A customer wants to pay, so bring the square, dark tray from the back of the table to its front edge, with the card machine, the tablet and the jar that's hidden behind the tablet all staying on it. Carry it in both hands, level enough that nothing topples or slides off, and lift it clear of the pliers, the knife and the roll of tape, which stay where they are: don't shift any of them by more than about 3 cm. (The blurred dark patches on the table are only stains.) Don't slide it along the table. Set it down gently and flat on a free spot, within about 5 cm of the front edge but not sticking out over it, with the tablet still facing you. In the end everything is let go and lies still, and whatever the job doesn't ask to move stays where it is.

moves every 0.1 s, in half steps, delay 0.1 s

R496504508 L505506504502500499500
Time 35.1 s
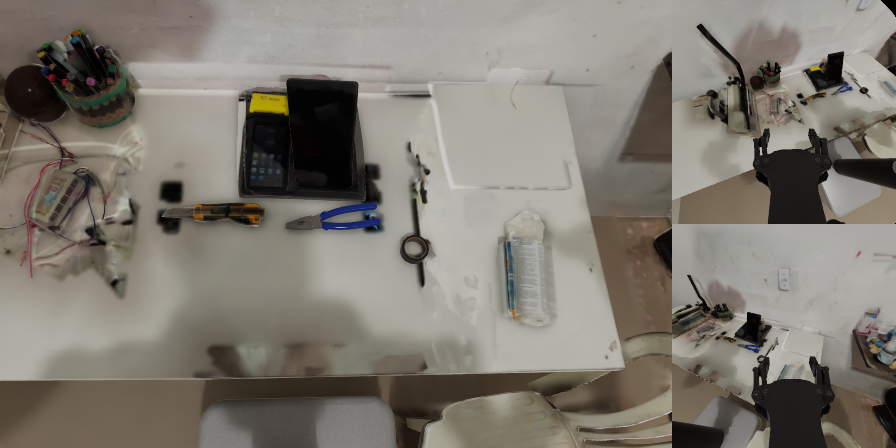C568 R607621285462528588592500540072e599653176 L387622275525558577595500469073e394626161

R490510514 L509510506505502497500
R477522530496500501500e503488491 L522522514510504493500
R469530543493502500500e507486493 L532532522514506493500e524522486
R452546560490502500500 L549546532518510490500e530530484
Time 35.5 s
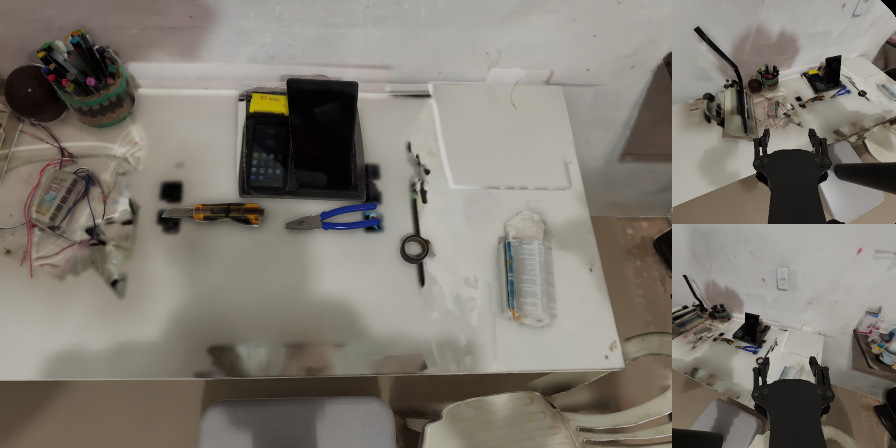C568 R605624289463529589592500538072e600653176 L390625278528553580594499467073e396630160

R442554574491502501500 L555560535519510489500
R428560586489500502500 L571564543524514489500
R424566594487500502500e535506554 L575568548523516491500
R419568597488498501500e539500563 L578570550520518494500
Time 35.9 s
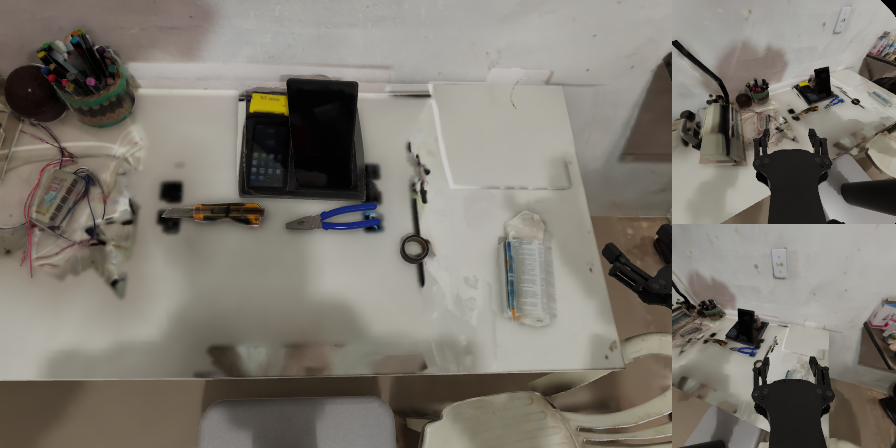C568 R593637309467536587594504534072e604655185 L404638288539536585591501458073e401638159

R421572596487500502500 L580570552517518496500
R421570596487500502500 L582568552514520500500
R421568596487500502500e533498597 L581568554514522503500
R422568598487502502500e529492602 L579568555509524506500
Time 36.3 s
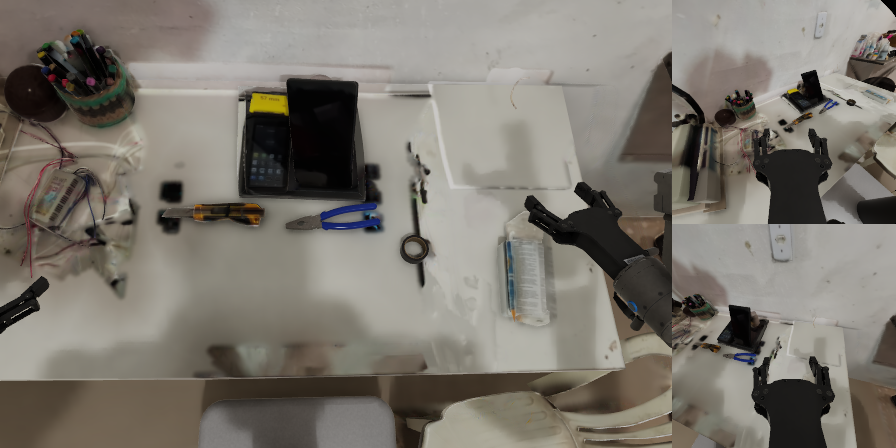C568 R580650327469543585595507531072e610657200 L418651297549527583585507448073e399642164

R425572596488502501500 L579566555506526508500
R423570597488502501489 L580564556505526514487
R423568599487502502489 L579566558501526516487
R423566599487502502481e456520616 L579562558500530517479
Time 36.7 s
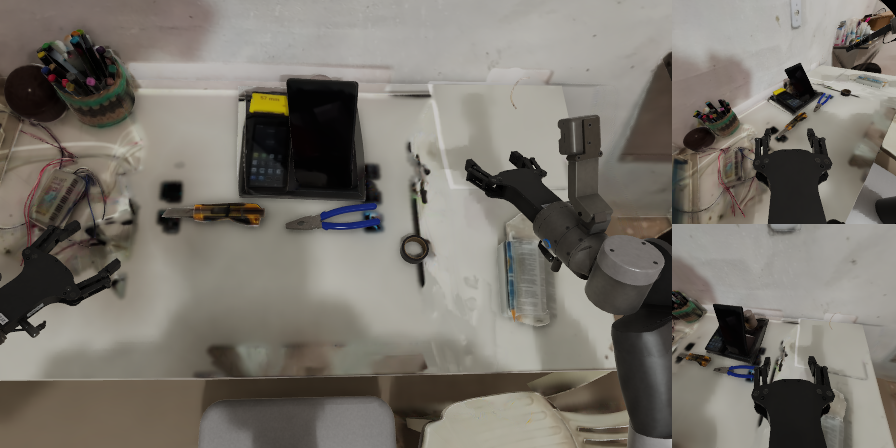C568 R566664347472550582596510527066e610658222 L434665309561528575574516434065e388642180

R426566600488502501487e447514610 L577562559496532519485
R426568600488502501481 L571560558493532522479
R455540558493502500487 L541534538497520517486
R457538557493502500492 L542528544497520517492
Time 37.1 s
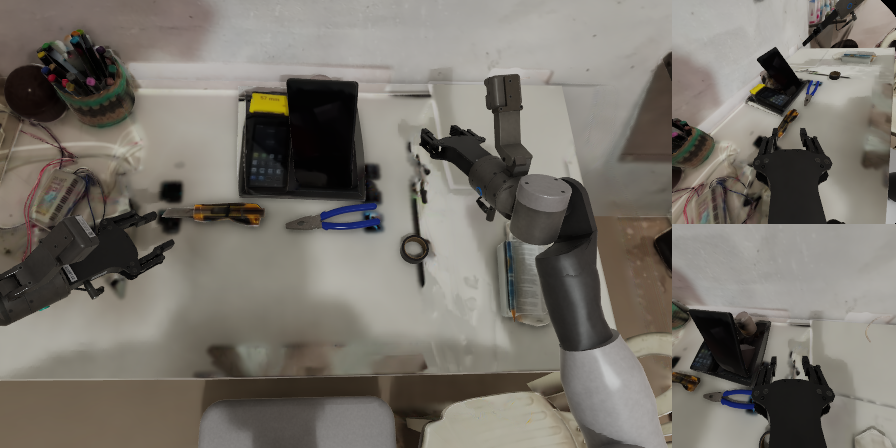C568 R552678366473557578596513524044e598662244 L448678319571539559556522420039e379640205

R451550580491504501487 L558546550490528521485
R434560584489502502488 L568540560489530520487
R449550574490504500492 L557528555488528518492
R456544562490504500500 L548524549489524515500
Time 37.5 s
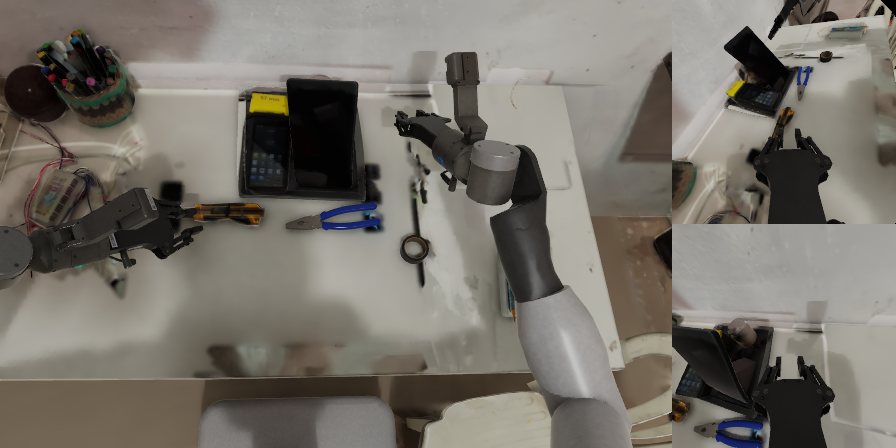C568 R541689383475562575597515520028e585660259 L460689329573556538532520407022e386650226

R466532550494502502500 L538520542491520511500
R474528540496500501500 L532518532490516510500
R484518526 L520510522493510507500
R487510516 L513504515498506504500
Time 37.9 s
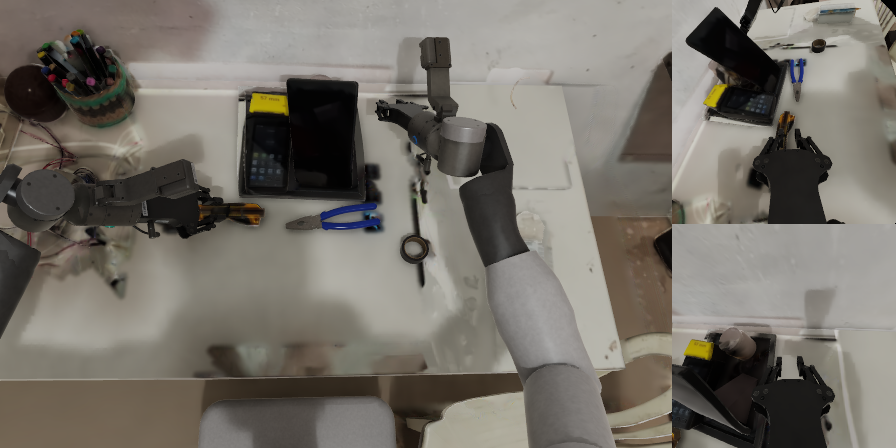C568 R536695391476564573597516519028e578657267 L466693334573564526520516403021e393652240

R494504509 L505502507
Le496490505
Le495490503
hold
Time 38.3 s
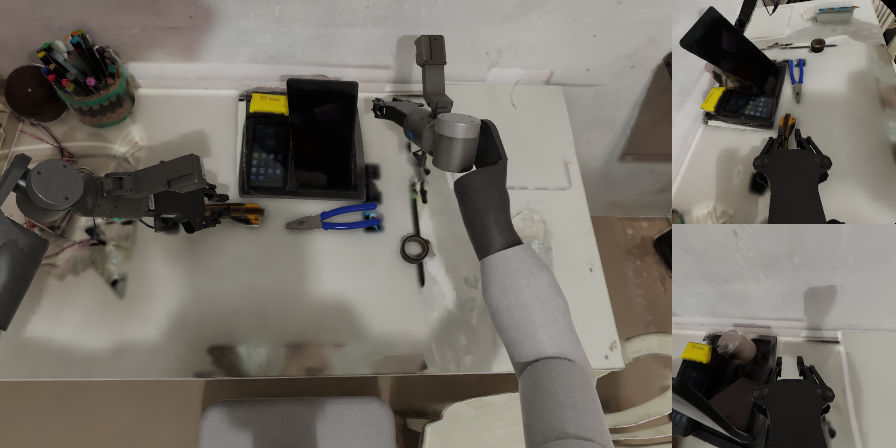C568 R535695393476564573597516518028e576655268 L467694335572565524518515403021e394651244

hold
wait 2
R489506505500502500500 L502504503500502500500
R479512512503504501500 L505508507499504503500
R462520522506504501500 L513518508499506503500
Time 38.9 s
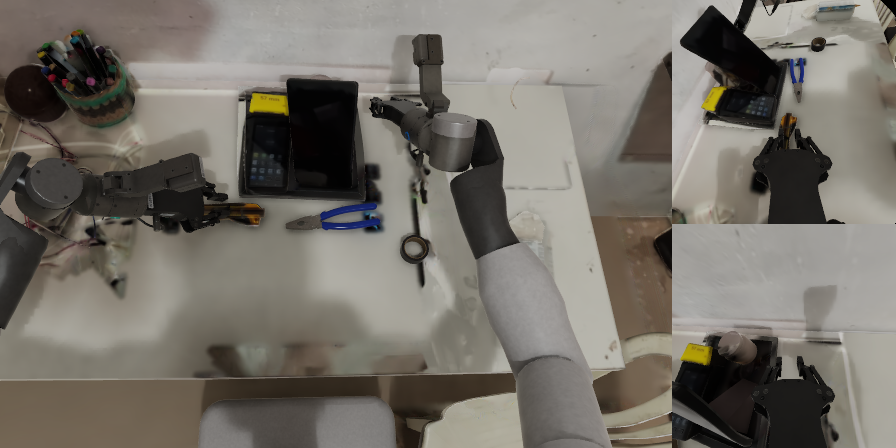C568 R533696394476564573597516518028e574655269 L467694336572565523517516403021e394651244

R453530530507506500500 L517522510499510503500
R449534528507504500500 L518530512499512506500
R455534523506504501500 L520530518499512506500e522488538
R476534514 L521530517498512504500e523486540
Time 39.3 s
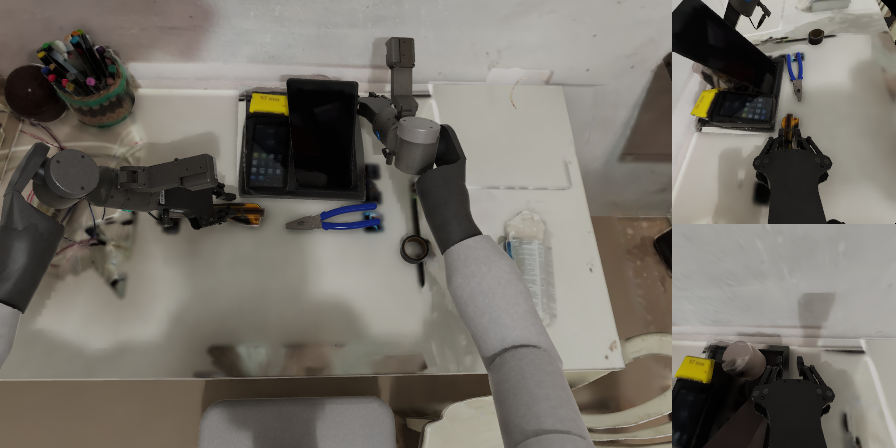C568 R524701400478559578598516515028e565654272 L470699338572567518510516402021e399651250

R487532506 L519530516499510506500
R501528502 L518526512501510504500
R502524499 L514522510499508503500
R503522501 L508512509
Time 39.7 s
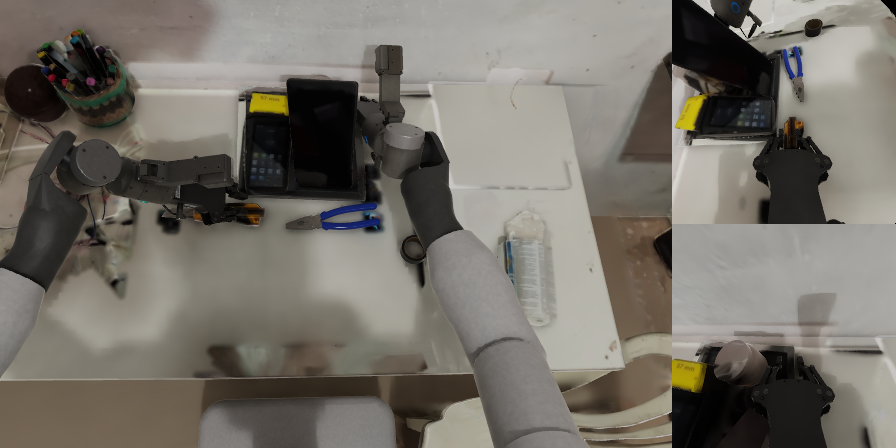C568 R521707401479558578598516515028e559652274 L474705341571569513502516401021e403649256

R500522500 L505504507e504484517
R500514500500500500473 L502500511e501480516
R498512497500500500473 L496502512
R499510496500500500485 L501498516
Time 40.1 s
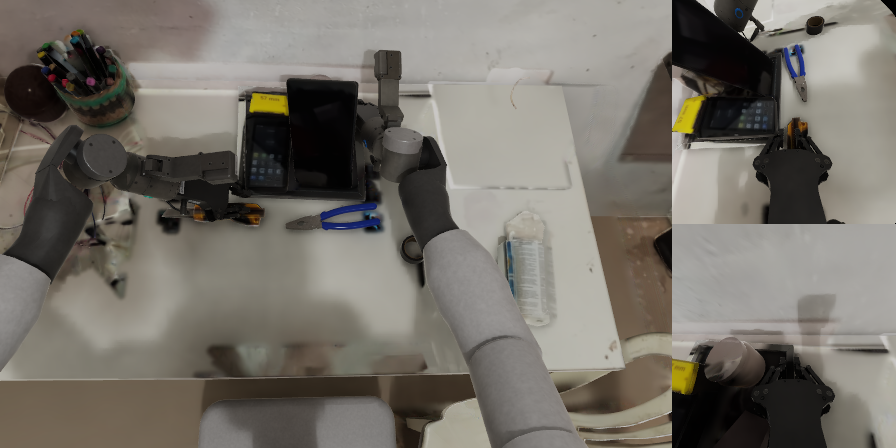C568 R521709402479558579598516515015e558652274 L474706343571570512501515401021e405647260

R499510496499500498487 L504496517
R499510496497500499487 L502494520
R499510496497500499487 L502494520
R499510496 L504494519e512480521
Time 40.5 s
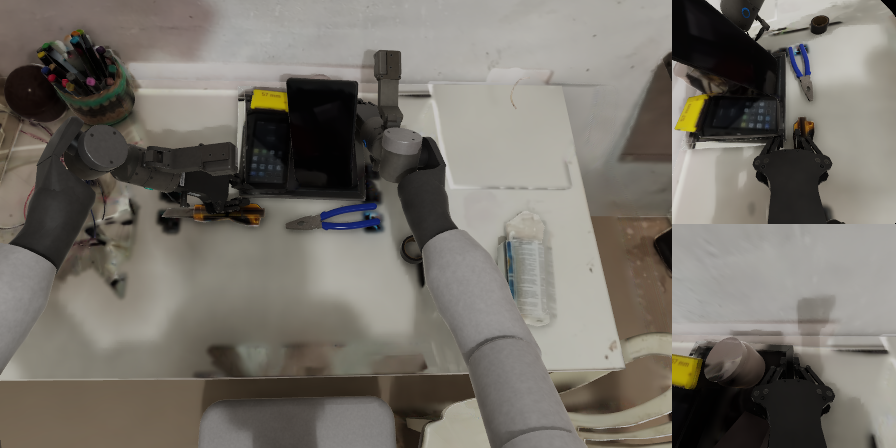C568 R521709402479557579598516515014e558652274 L474706347571570511501515401020e408646263

R498510494 L503494518e509478520
R500510493 L500496514
R500510493 L502496511
R499510496 L503498505
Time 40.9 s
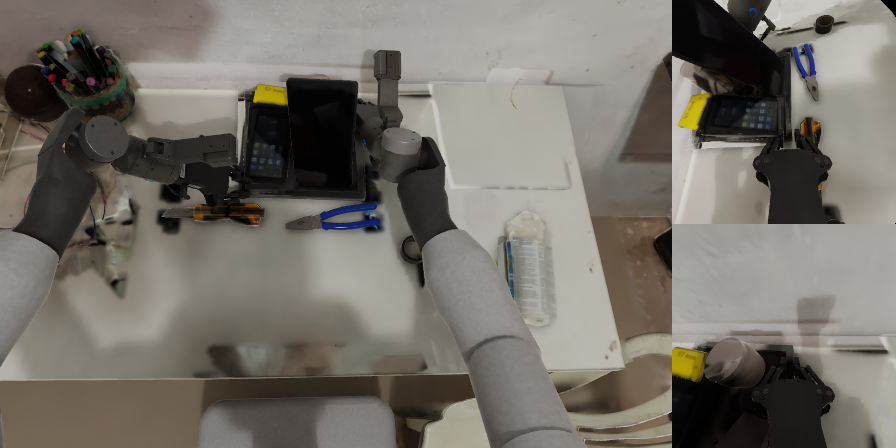C568 R521709402479557579598515515014e558651275 L474705349571570511501515401020e409643265

R499510496e507496503 L504498502
R499508496e508498502 L503498501
R501508494
R501508494
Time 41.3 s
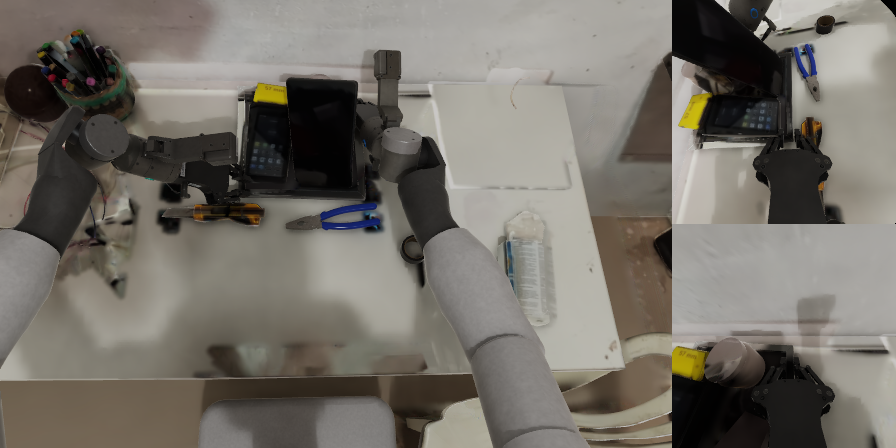C568 R521709402479557579598516515014e558651275 L474705350571570511501515401020e410643266

R501508494
R501508494
R501508494
R499508496
R499508496
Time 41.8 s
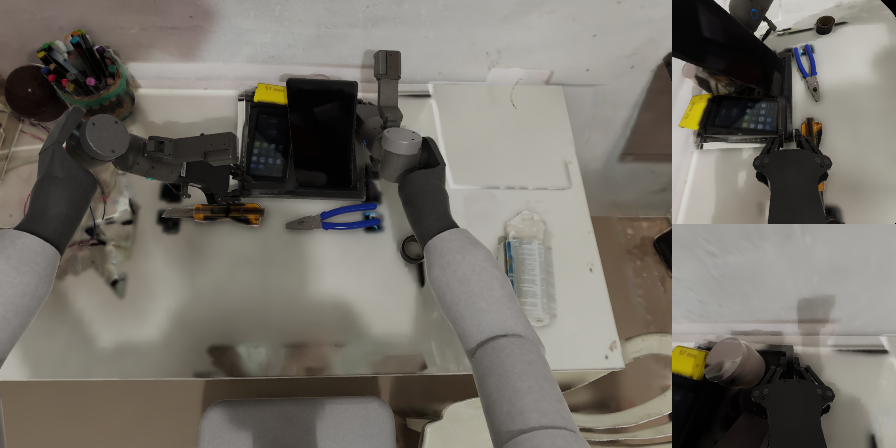C568 R521709402479557579598516515014e558651275 L474705350571570512501515401020e410643266

R499508496
R499508496
R499508496
R499508496 L502504499
R499508496 L502508499
R499508496 L501516497
R499508496 L497524495
R499508496 L497528495
R499508496 L497530495e506496505
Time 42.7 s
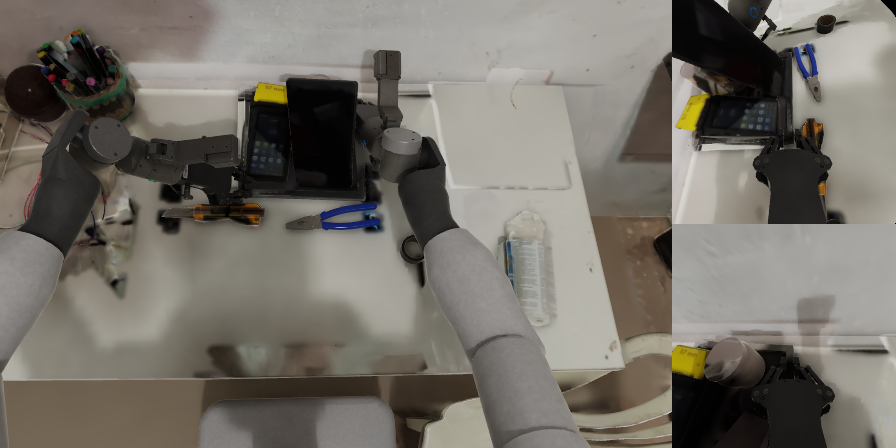C568 R521709402479557579598516515014e558651275 L475707350571569512501516401020e410644266

R499508496 L497526495e505494507
R499508496 L491522497
R499508496 L494516495499502503480
R499508496 L495512493499502503480
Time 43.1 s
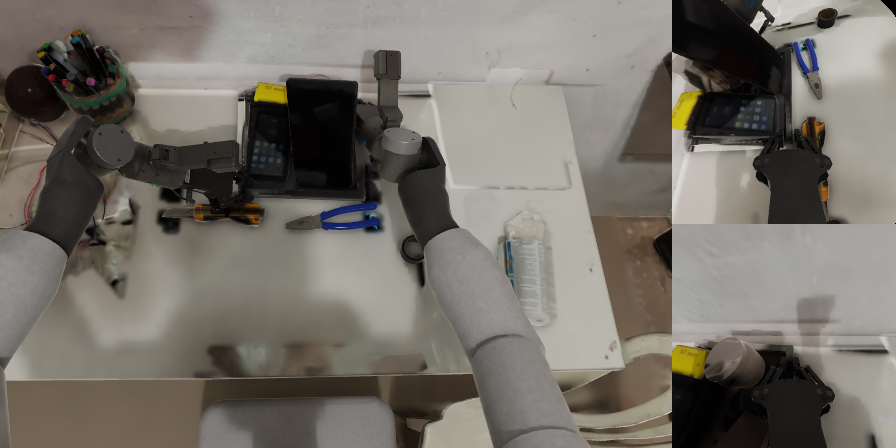C568 R521709402479557579598516515014e558651275 L475710350571569512501516401017e411643266

R501504497 L495506496499500503487
R501502497 L495502496499500503487
R501490497 L498490497498500501487
R502478499 L498478497
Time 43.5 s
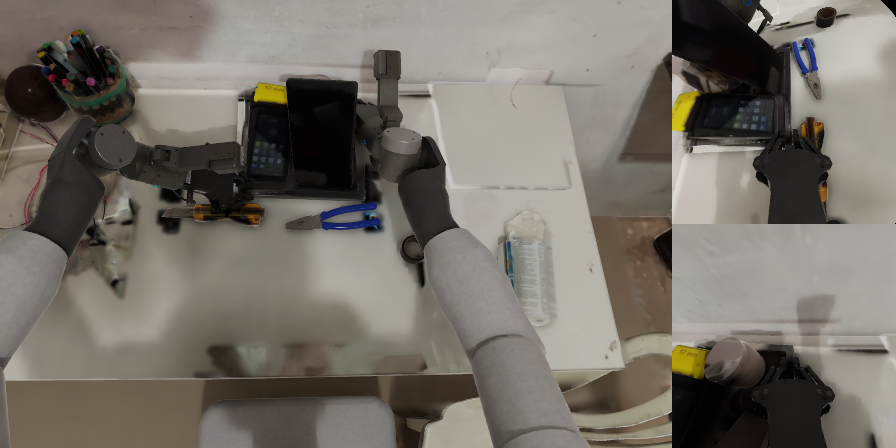C568 R521709401479558579598515515014e559651275 L475710349571570511500516401014e411643266

R499464503 L498466501
R501452509 L499456506
R500440514507500503490e522490504 L501452509e482474503
R499436516508502504490e522490507 L500452510e482472503
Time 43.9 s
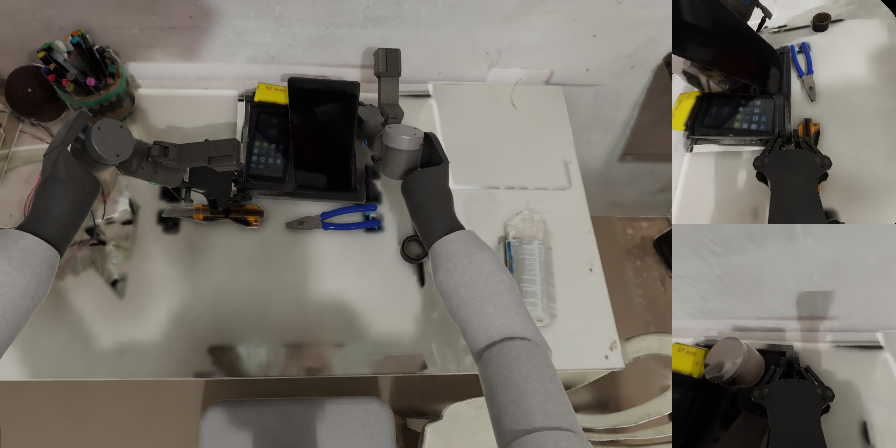C568 R521707399479561576598515514014e561652274 L475706348570570510500514401014e409642266

R496444515508500502490 L497464509
R493450515508500502490 L496472508
R495460513506500501490 L497482507
R496466515507500503490 L499486506
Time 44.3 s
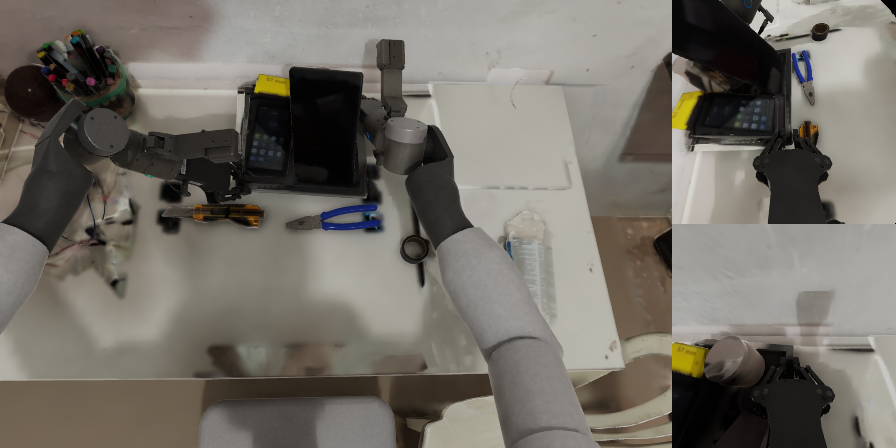C568 R522703399480561577598515514014e564651274 L475701348570570510500514401014e406638266

R496468515507500503490 L500488507
R496468515507500503490 L500488507
R496468515507500503490 L500488507
R496468515507500503490 L500490507
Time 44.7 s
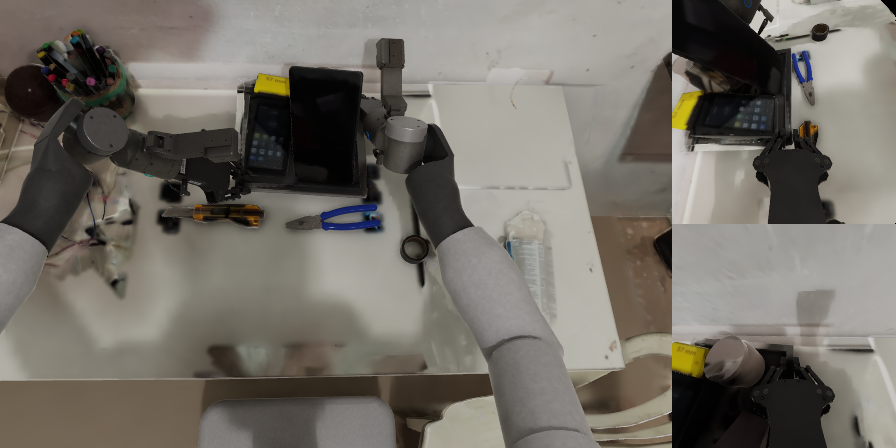C568 R521702400480561577598515514014e564651274 L475700348570570510500515401014e406638266

R496474512507500503490 L499492506
R497482507 L498498501
R498488504
R499494503
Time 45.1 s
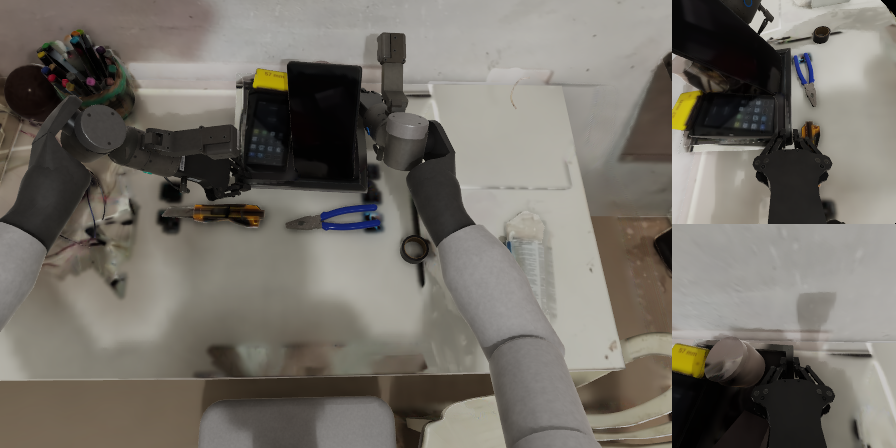C568 R521700401479559578598515515014e564651275 L475699349571570511500515401014e406638266

hold
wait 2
R498500497 L497500495
R494502492 L494500492
R488504479 L489502481
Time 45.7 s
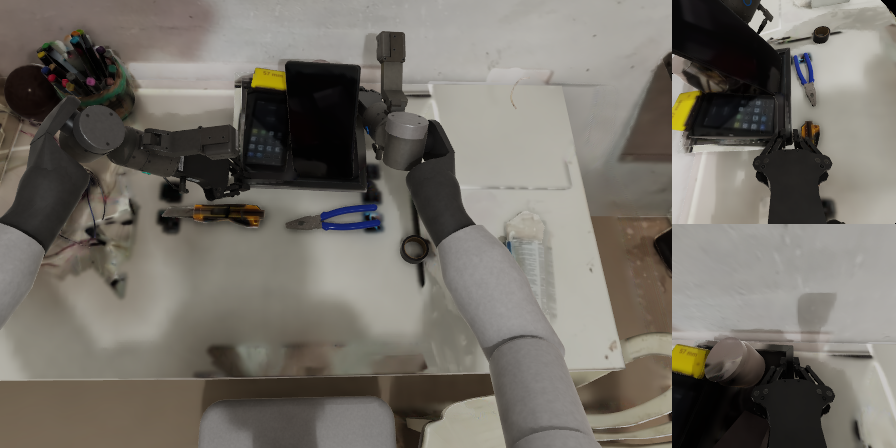C568 R520699401479558579598516515014e564651274 L475699349571570511500516401014e405638265

R484506470 L482502471
R473506458 L474502459
R469506451 L469502451
R460506438 L461502440
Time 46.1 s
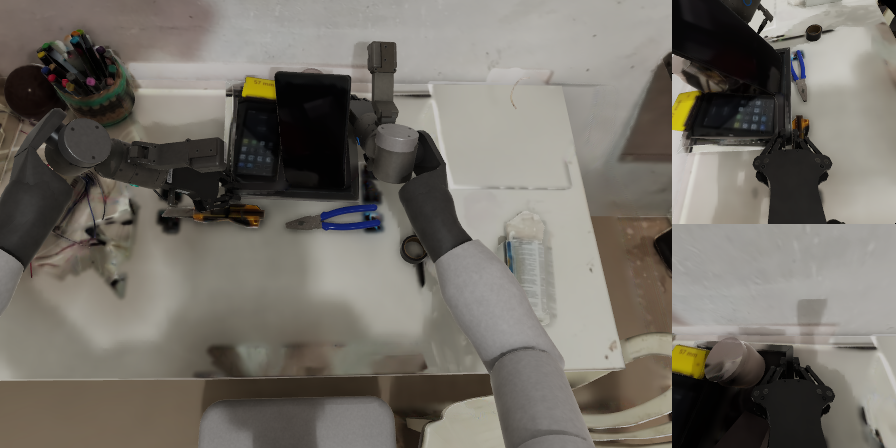C568 R515698393479558579598515515014e566657269 L470699341571570511500516401014e397638258

R454506430497498499490 L454502430
R444508419 L449502419
R441506412 L444502412500498500490
R438506407 L440502406
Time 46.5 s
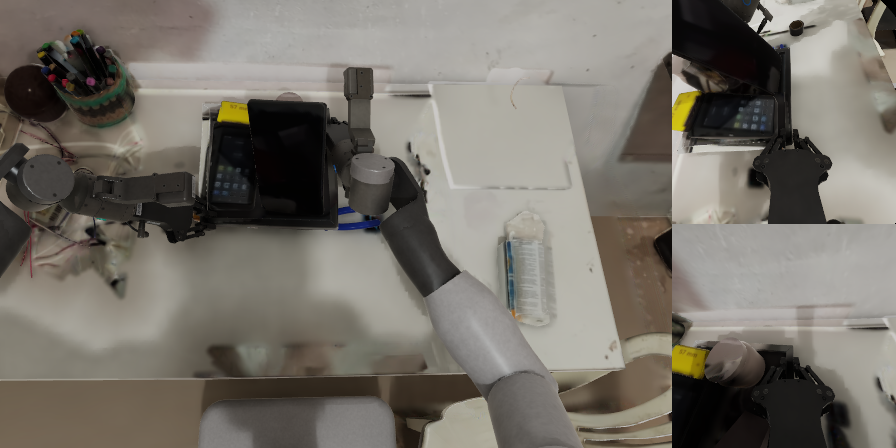C568 R505698378479558579598515515014e566665261 L459699326571569512501516401014e385634244

R435508406498496501490 L437502405
R434510405 L437504405
R436510403 L437504405
R436508403 L437504405
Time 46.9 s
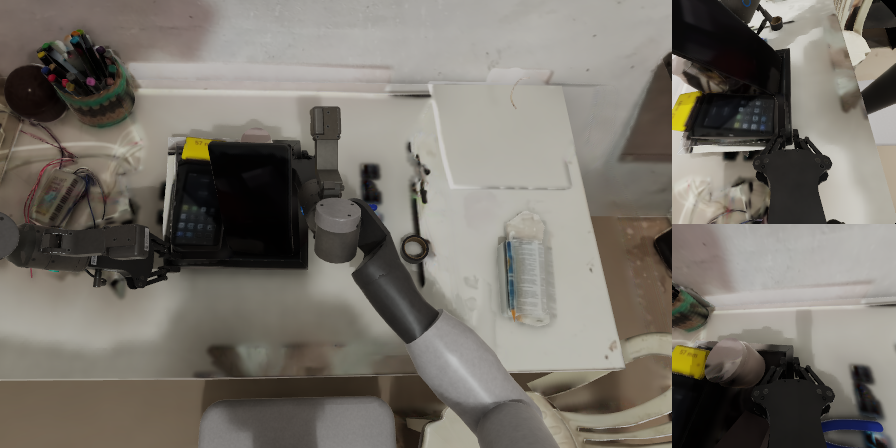C568 R493698362478558578597516516014e564671253 L448699309571569512501516401014e376627229

R436508403 L437504405
R438508409 L441506407498498501490
R441508414 L444506412
R448508421 L451506422
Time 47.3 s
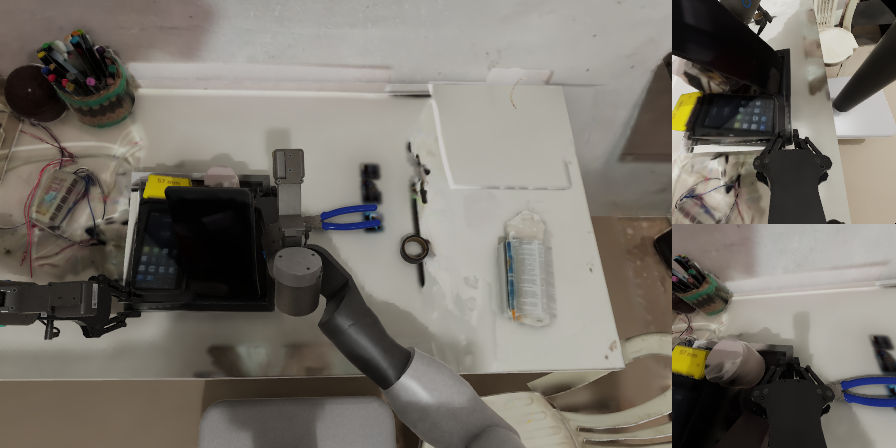C568 R479698342478558578597516516014e558676244 L434698289571569513502517401014e372614213

R453506428 L456504429
R461508440 L462506438
R464510447499496498490 L466508448
R473518458 L473518458
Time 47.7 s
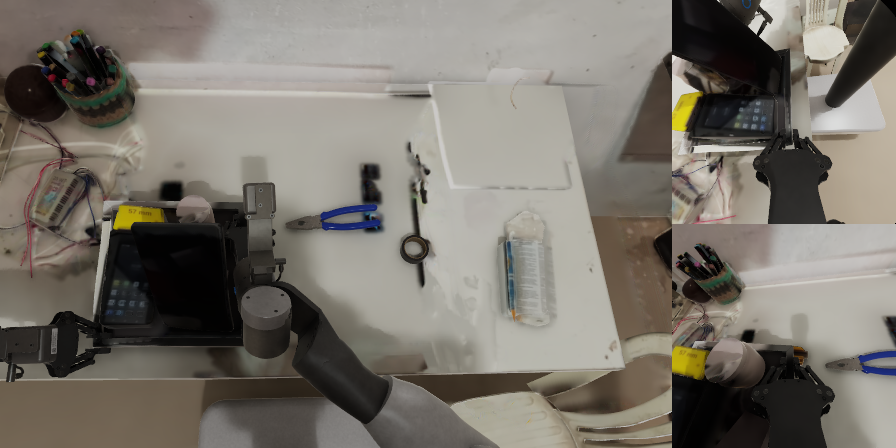C568 R471699331477558578597517516014e554678238 L427699278571569513502517401014e372605206

R478524464 L478524464e501480502
R483530473 L485530474e501492509
R488534479 L489534481
R494534487e508500504 L494534487
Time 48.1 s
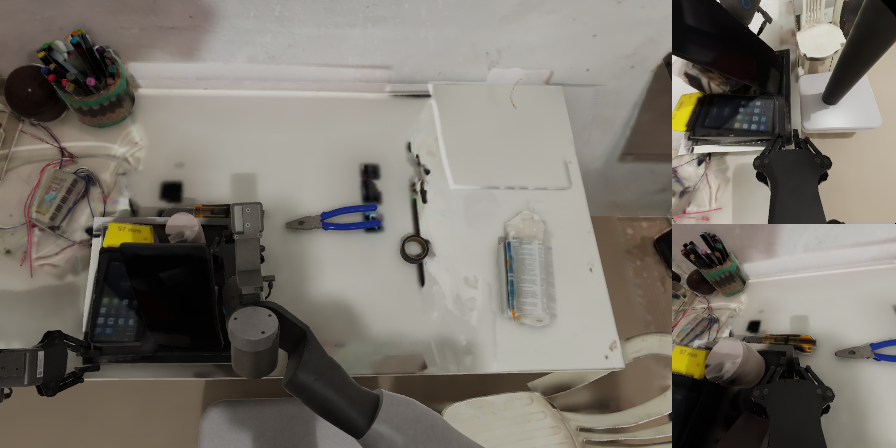C568 R469703326477558578597517517014e553679236 L424703273571569513502517401014e372603206

R496534491e510498508 L497532492
R498528494 L498528494
R498524494 L498526494
R498520494 L498520494
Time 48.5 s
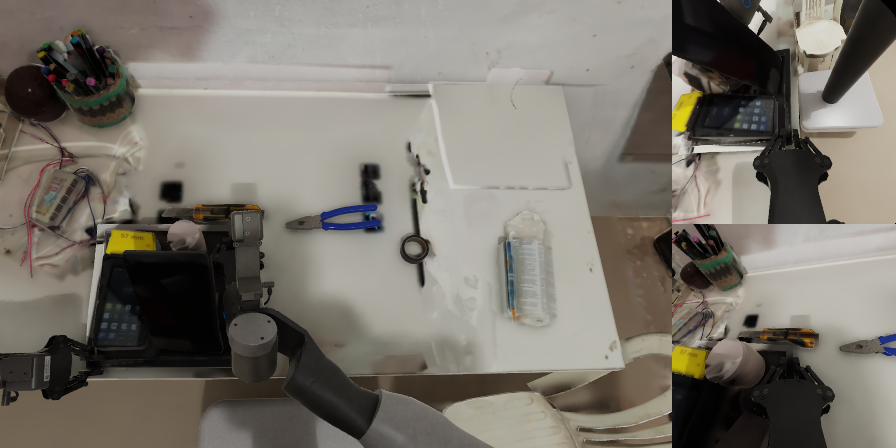C568 R468708326477558578597517517014e555679237 L424708273571569513502517401014e372606207

R498516494 L498516494
R498512494 L498510494
R497512492 L498508494
R499510491e506498508 L498508494
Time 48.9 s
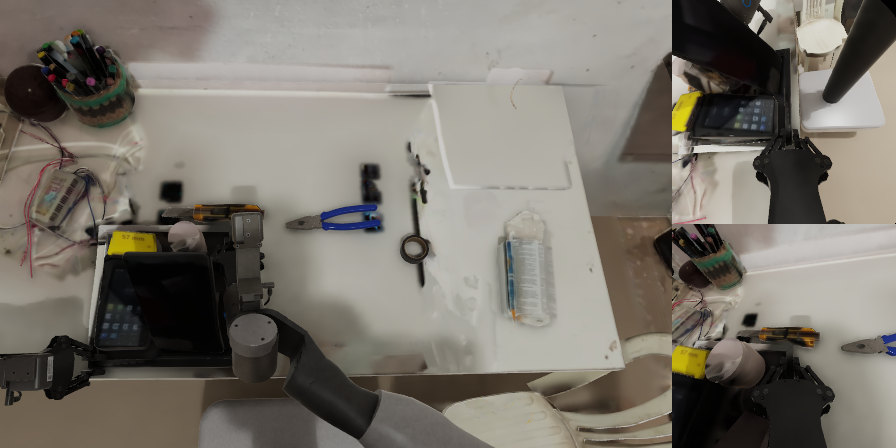C568 R468709326477558578597517517014e555679237 L423709273571569514503517401014e372607208

R499510491e507498510 L498508494
R499510491 L500506493
R499510491 L500506493
R500510493 L498504494
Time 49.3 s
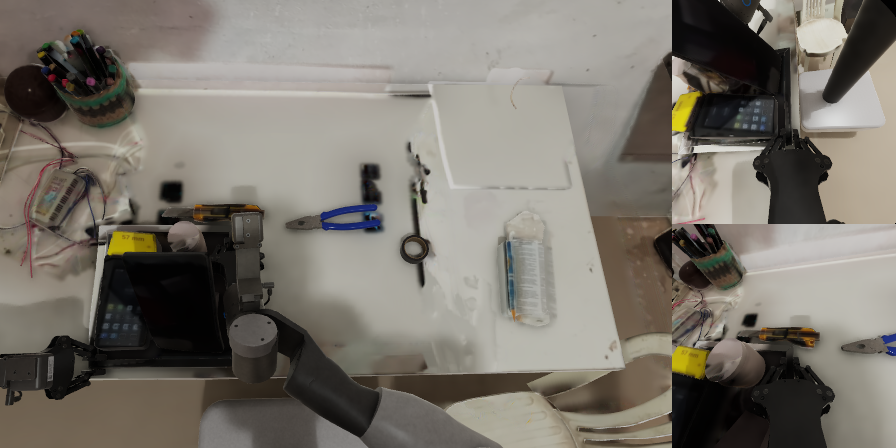C568 R468709326477558578597517517014e555679238 L423710273571569514503517401014e372608208

R498510494 L498504494
R498510494 L498504494
R498508494 L499504496
R498508494 L499504496
R498508494 L499504496
R499508496 L499504496
R499508496 L499504496
R498508494 L499502496
R498508494 L499502496
R499508496 L499504496
R499508496 L499504496
R498508494 L499502496
R501508497499500498514 L501502497497500499514
R500508500499500498509 L500502500497500499507
R501500502500500500506 L500496500
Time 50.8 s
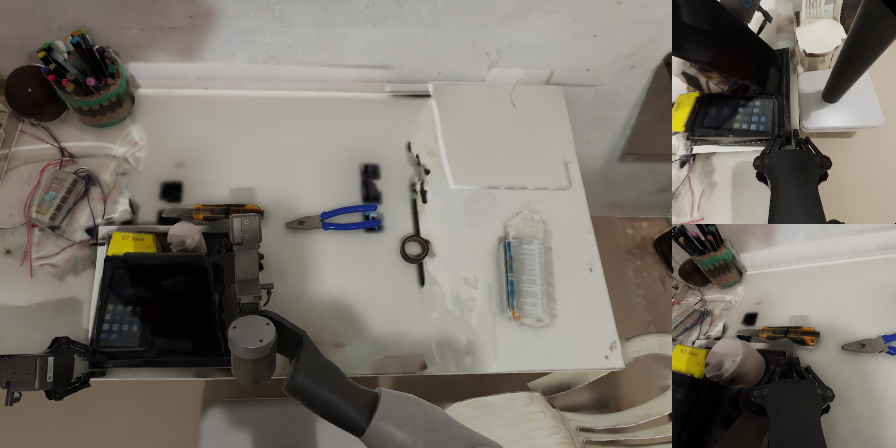C568 R468709326477558578597516517019e555679238 L423710272571569513502516401018e372607208

R505494504 L501488504
R507478503 L499474506
R506464505 L500460507
R512452506 L493452507
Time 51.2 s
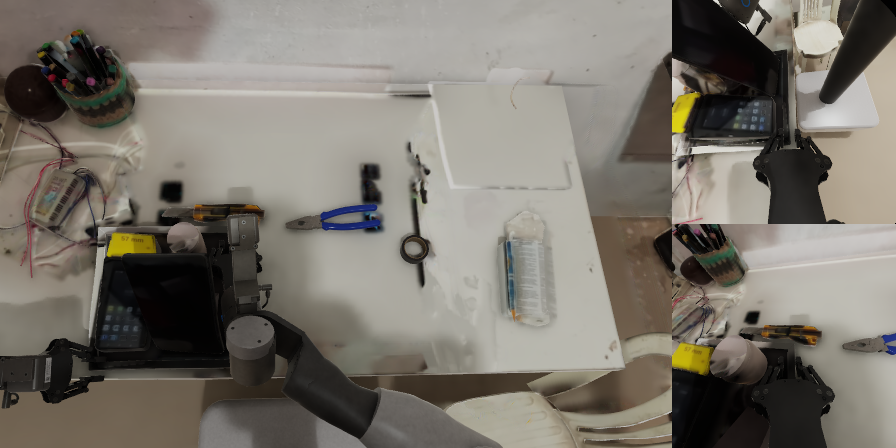C568 R467708325476559577597515518022e556679238 L424708271571570511502514401021e372606207

R519446504 L488446508
R542444498 L473446499
R562448491 L461446493
R572452489501502502530 L452452490503498501530
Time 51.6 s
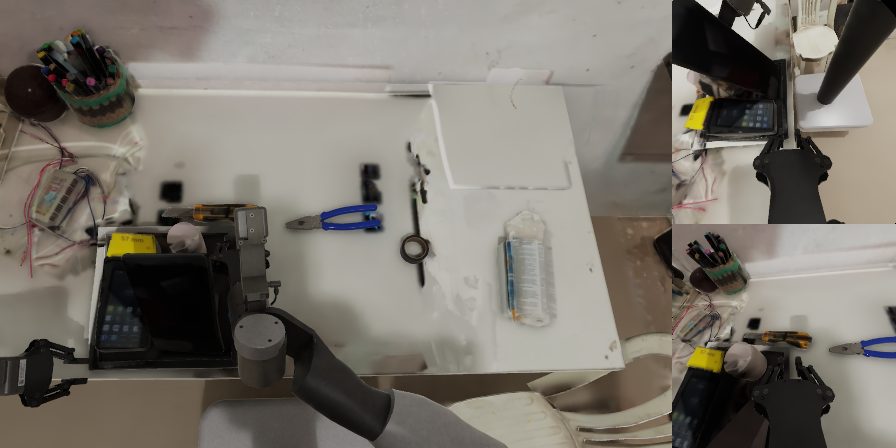C568 R474697323476559577597515518022e560679237 L419697268571569511501514401021e373598203

R574456488501502502529 L449456489504496502530
R559466494501504502540e523508460 L458468492503496501540
R544476497501504502525e507510457 L469478497503498501525
R523486499501504502514 L486486505503498501514
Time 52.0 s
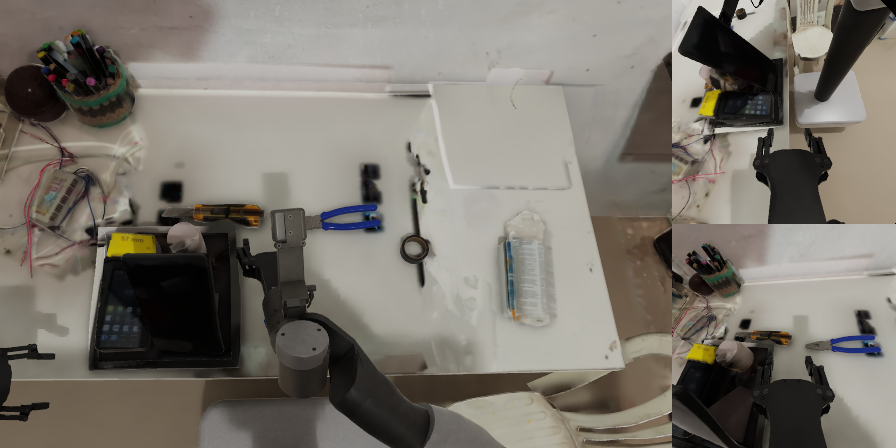C568 R485692320476559577597515518064e566680232 L411692265571570512502514401064e375592200

R513490505 L494490509e502490506
R507492507 L500492510
R507494507 L500494510
R507494507 L500494510
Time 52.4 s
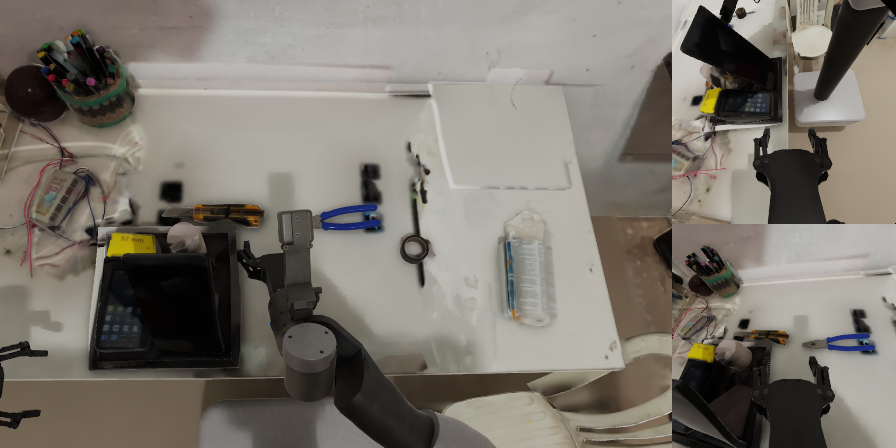C568 R486691319477559577597515518072e566680230 L410691265570570512502514401072e375591200

R507492507 L500494510
R505494507 L500494507
R502498503 L500496507
L501498504
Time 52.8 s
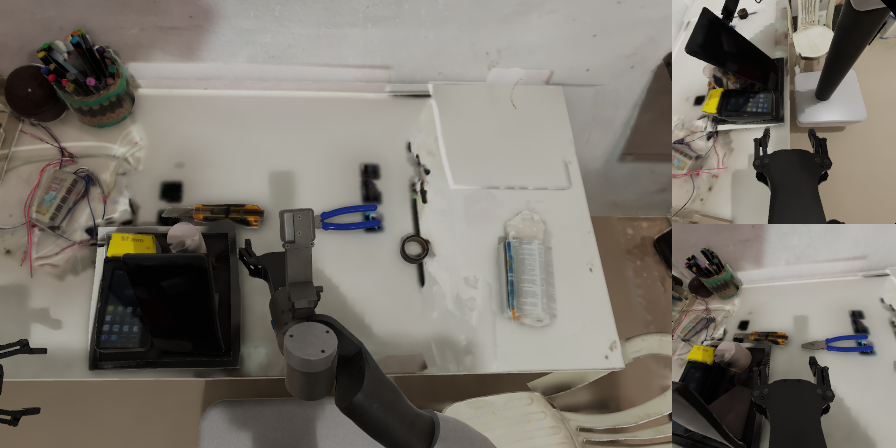C568 R487690320477558578597515517072e566680230 L410691266570570513503515401072e375590200

hold
hold
hold
hold
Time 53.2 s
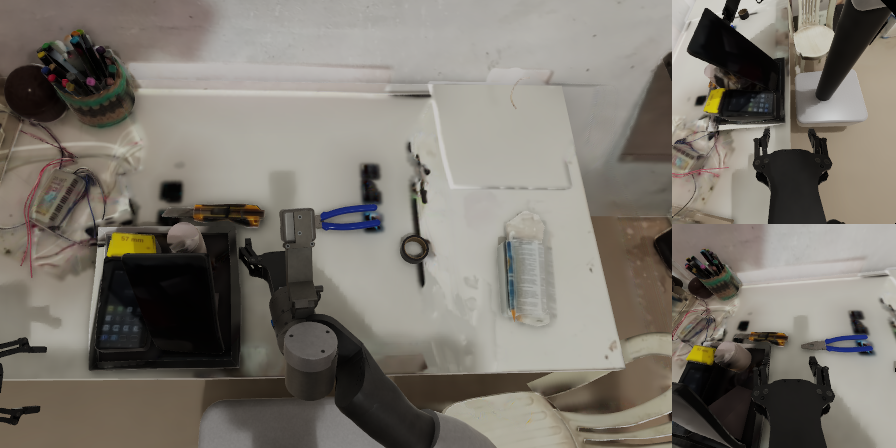C568 R487691320477558578597515517072e566680230 L410690266570570513503515401072e375590200

hold
hold
hold
hold
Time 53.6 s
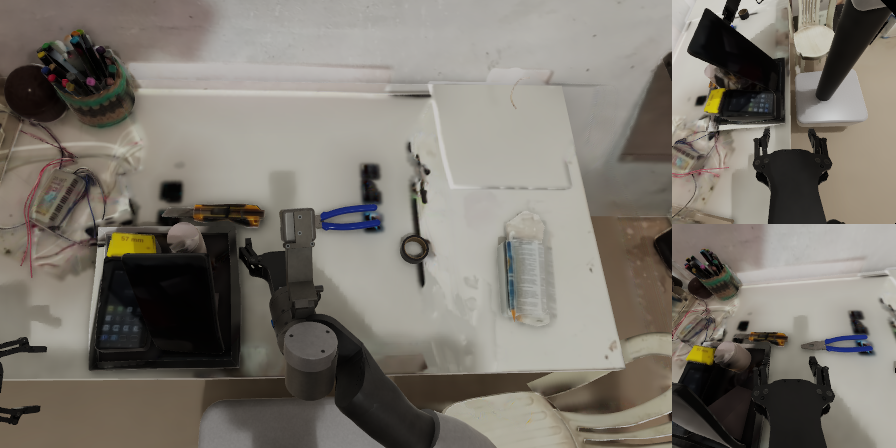C568 R487691320477558578597515517072e566680230 L410690266570570513503515401072e375590200

hold
hold
hold
hold
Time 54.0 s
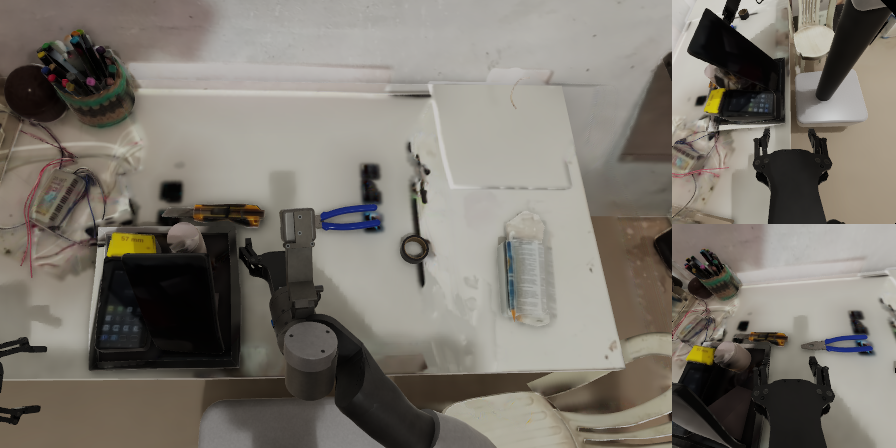C568 R487691320477558578597515517072e566680230 L410690266571570513503515401072e375590200

done
